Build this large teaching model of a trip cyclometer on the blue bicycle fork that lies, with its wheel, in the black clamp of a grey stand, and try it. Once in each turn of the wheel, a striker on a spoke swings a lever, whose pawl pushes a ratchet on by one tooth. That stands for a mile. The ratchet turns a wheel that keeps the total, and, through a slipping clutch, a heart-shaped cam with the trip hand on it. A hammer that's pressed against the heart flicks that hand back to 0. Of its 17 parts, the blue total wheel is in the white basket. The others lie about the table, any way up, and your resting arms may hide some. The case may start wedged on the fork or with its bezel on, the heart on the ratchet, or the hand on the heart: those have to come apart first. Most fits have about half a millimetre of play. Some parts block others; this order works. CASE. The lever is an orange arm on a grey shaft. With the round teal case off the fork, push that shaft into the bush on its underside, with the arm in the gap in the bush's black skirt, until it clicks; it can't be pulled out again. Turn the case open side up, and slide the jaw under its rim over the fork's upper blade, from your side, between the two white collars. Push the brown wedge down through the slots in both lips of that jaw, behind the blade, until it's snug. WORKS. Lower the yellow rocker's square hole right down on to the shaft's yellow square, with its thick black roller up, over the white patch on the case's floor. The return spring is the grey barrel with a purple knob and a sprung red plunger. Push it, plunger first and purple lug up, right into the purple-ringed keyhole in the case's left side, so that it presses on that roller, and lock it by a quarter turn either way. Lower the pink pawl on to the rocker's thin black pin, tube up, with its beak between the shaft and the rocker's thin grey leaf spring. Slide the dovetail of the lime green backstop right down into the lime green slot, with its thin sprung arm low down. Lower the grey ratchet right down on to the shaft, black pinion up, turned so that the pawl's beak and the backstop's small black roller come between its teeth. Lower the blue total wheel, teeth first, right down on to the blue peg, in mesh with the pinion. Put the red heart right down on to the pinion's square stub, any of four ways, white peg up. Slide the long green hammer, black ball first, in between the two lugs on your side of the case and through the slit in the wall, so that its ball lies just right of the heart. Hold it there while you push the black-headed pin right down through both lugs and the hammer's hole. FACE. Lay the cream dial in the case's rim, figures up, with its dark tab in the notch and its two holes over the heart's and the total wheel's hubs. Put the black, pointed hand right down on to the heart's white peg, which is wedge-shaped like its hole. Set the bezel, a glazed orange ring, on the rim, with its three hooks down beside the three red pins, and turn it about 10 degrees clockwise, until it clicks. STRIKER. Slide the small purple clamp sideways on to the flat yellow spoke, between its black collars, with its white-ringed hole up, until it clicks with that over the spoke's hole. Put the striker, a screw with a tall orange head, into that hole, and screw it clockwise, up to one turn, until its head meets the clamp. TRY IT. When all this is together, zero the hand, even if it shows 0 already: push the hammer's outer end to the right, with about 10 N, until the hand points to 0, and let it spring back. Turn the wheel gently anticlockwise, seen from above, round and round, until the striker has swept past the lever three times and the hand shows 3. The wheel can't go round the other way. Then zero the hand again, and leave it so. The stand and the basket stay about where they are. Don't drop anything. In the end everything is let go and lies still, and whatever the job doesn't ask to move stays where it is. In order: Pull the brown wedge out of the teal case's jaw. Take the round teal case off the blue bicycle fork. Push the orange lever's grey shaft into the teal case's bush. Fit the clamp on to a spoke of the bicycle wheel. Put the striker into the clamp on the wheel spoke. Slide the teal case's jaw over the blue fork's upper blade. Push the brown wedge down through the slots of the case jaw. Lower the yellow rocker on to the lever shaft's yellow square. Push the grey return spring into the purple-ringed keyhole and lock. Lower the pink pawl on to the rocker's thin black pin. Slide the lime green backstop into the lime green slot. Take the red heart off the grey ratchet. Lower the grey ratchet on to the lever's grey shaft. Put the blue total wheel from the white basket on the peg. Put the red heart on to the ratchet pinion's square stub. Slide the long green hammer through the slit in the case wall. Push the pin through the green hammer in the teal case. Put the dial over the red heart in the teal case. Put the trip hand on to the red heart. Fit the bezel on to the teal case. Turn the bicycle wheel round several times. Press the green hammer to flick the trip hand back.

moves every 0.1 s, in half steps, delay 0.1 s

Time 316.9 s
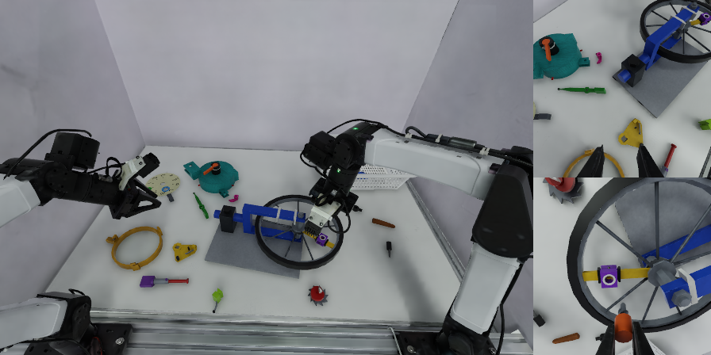C541 R543633360495600506418492557014 L435616362561568541556501417022

R510542480487500489490
R506542485488500491490
R502540488490500492490
R502536488490500492490
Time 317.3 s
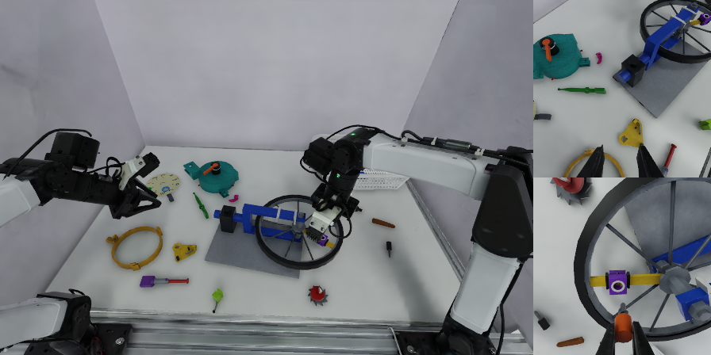C541 R544635359496600504418494557014 L435616362561568541556501417022

R502530488490500492490
R502526488490500492490
R503524486490500492490
R505524487490500492490
